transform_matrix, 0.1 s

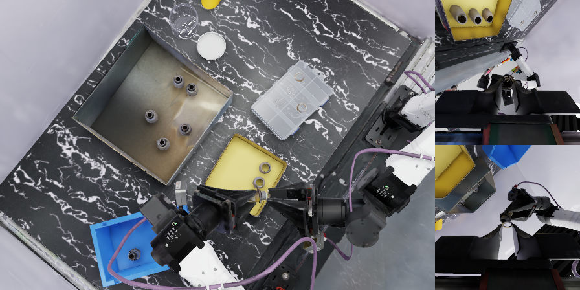R 172 100 244, 77 55 -32, -25 72 65, 27. L 217 131 235, -18 -76 -63, 53 -62 59, 25. Camera 274 166 1027, 8 -11 -99, -80 -59 0
right matrix: -0.583 -0.248 0.774 0.172 0.422 0.721 0.549 0.100 -0.694 0.647 -0.316 0.244; gripper: 0.027
left matrix: 0.830 0.527 -0.183 0.217 0.224 -0.615 -0.756 0.131 -0.512 0.586 -0.628 0.235; gripper: 0.025

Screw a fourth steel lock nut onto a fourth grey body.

right matrix: -0.577 -0.250 0.777 0.172 0.422 0.724 0.546 0.100 -0.699 0.643 -0.312 0.239; gripper: 0.000
left gripper: 0.000
